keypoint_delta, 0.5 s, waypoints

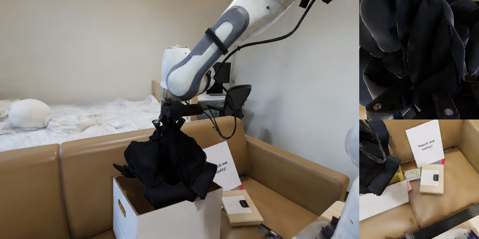R -41 269 660, -10 98 19, -87 1 -50, 22. Camera 747, 1 27 96, 100 -3 0

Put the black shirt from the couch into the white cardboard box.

R511570478480502486517501507
